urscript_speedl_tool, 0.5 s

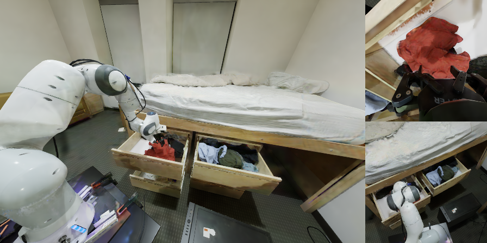R -177 651 737, 8 98 17, -77 -5 64, 88. Camera 201, 3 48 88, 100 -6 0

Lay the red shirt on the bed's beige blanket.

speedl(in_tool([0.010, -0.001, 0.110, 0.01, 0.00, 0.02]), a=5)
rq_move(0)
